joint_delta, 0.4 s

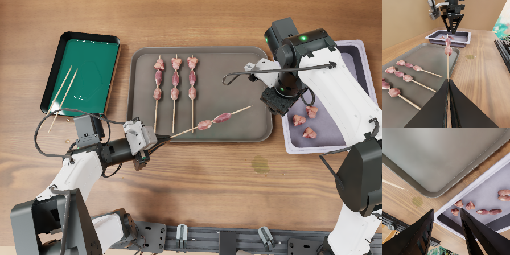R joints 23 117 100 -76 1 -31, 351 -102 118, -4 -2 -100, 80 -59 -2, 48. L joints 21 78 22 -18 69 72, 235 171 104, 43 -84 -33, -89 -45 1, 3. Camera 32 53 880, 29 7 -95, 11 -99 -4

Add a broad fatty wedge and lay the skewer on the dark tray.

R330525492518491823501 L500500500500499500497
